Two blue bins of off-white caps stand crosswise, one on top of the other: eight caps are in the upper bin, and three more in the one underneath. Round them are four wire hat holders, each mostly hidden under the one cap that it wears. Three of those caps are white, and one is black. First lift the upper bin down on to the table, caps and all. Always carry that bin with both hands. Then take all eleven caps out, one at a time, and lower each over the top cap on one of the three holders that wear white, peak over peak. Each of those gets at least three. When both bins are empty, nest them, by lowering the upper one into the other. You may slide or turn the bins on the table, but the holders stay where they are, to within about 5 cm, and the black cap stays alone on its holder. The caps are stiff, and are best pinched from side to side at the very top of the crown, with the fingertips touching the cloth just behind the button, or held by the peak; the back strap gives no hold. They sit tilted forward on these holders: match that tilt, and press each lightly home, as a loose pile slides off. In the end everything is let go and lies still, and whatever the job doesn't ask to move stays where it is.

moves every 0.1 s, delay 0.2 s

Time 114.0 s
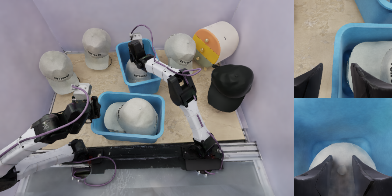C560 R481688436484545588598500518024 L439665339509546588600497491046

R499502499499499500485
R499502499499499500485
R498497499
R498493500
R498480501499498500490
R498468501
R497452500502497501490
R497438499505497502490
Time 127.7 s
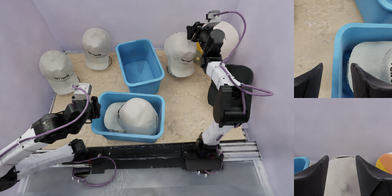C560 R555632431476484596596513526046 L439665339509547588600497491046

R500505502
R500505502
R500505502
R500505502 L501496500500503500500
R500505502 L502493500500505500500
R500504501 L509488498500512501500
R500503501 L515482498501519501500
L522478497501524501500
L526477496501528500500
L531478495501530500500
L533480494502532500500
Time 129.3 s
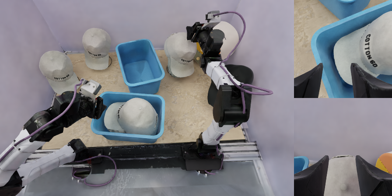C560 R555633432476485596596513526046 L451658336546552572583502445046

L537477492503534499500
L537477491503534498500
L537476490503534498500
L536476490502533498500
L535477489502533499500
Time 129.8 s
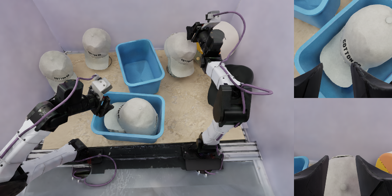C560 R555633432476485596596513526046 L462654335567554551559503419046

L533480488501533500500
L531481486500533500500
L530481485500533500500
L528483484499533500500
L519487484499526499500
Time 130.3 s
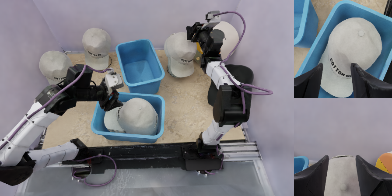C560 R555633432476485596596513526046 L474648335578556528532504405046

L517488483499524499500
L515491482499523499500
L516490484499522499500
L512493485498518499500
L509497485498516499500
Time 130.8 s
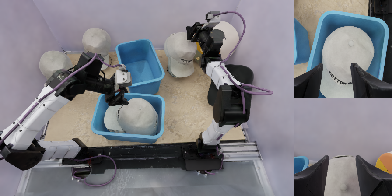C560 R555633432476485596596513526046 L481645334581558508507504400046

L507498485498515498500
L508499486498515498500
L509500486497516498500
L510500487497516498500
L509498486497514497500
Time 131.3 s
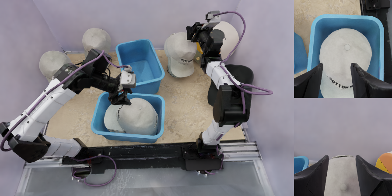C560 R555633432476485596596513526046 L484646334580560497493504400046

L506496487498511497500
L504494487498509496500
L503492488498507496500
L503492488498506496500
L502493489497505497500
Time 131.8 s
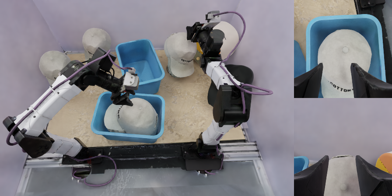C560 R555633432476485596596513526046 L486648333579561490484503401046

L502493489497505497500
L502493491498505497500
L502495493498504498500
L501498496
L500501498
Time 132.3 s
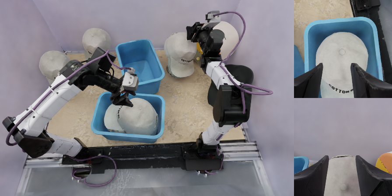C560 R555633432476485596596513526046 L486646331580558486480503402046

L500502500
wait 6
L506508499
L513514497
L518523497
L519525499
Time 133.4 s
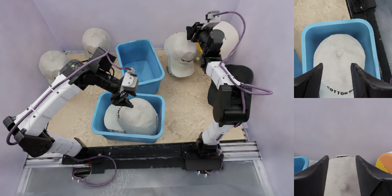C560 R555633432476485596596513526046 L488647329580558482477501403046

L517522504502495499500
L513513506503495498500
L510509507503495498500
L508506507504495498500
L507508506503496498500
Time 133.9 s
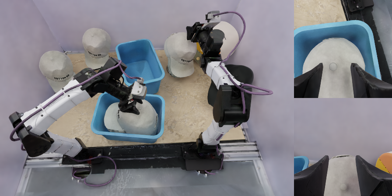C560 R555633432476485596596513526046 L493656327578559479475498403046

L505509504503496499500
L504507505503496499500
L504506504503496499500
L504506504503496498500
L503506504502496498500
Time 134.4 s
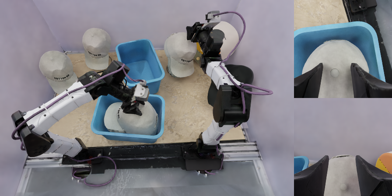C560 R555633432476485596596513526046 L495660327579559480476499403046

L501504504502496499500
L500502504501496500500
L499502503501496500500
L499502503501496500500
L499502503501496500500
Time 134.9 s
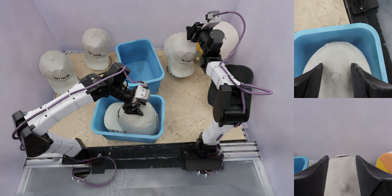C560 R555633432476485596596513526046 L497661327580557481476501403046

L498501503501497501500
L498501503501497501500
L498501502
L499501501
hold
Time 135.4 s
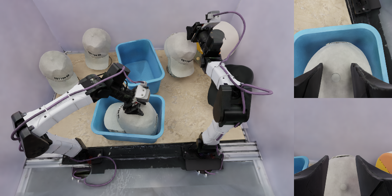C560 R555633432476485596596513526046 L497661328580557483479502402046

hold
hold
hold
L499501499500501500460
L499501499500501500460
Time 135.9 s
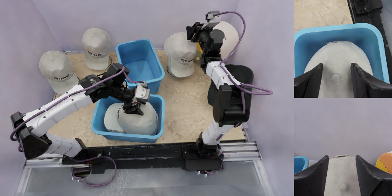C560 R555633432476485596596513526046 L496661328580558485480502402046

L499501499499501500467
L499501499499501501485
L499501499499501501485
L499501499499501501485
L502497500
L505493502499500501490
L506482502
L507472504500499500490
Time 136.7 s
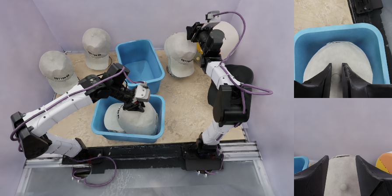C560 R555633432476485596596513526046 L497661328580558485480502402016

L507458504501498498490
L506449503502497498490
L504442502501496498490
L503440501500496499490
L500439501499496500490
